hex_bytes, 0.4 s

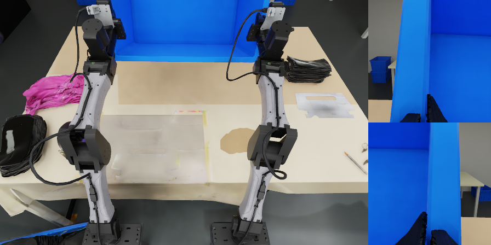R 271 379 729, -4 -18 98, 100 4 5, 5. L -250 367 720, 0 -20 98, 100 0 -1, 5. Camera 849, 0 82 57, 100 -1 0

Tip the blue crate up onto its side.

5D682481D8059EA7DCFFF5708017FA7F299C7F6FFF
